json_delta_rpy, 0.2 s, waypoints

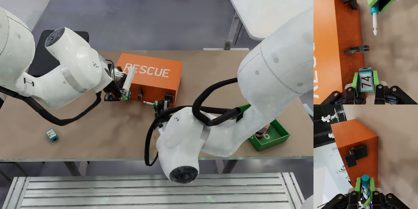R 422 -15 69, 93 15 -35, -37 17 -91, 13. L 491 108 67, 23 -44 -87, -91 22 -35, 24. Camera -135 12 713, 66 -3 -75, -2 -100 2

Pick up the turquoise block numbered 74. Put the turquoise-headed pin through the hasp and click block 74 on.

{"right": {"position": {"x": 20.1, "y": 3.5, "z": 0.0}, "rotation": {"roll": -4.3, "pitch": -3.7, "yaw": 2.4}, "grip": 0.00}, "left": {"position": {"x": 0.0, "y": 0.0, "z": 2.0}, "rotation": {"roll": -0.7, "pitch": 0.4, "yaw": 0.0}, "grip": 0.00}}
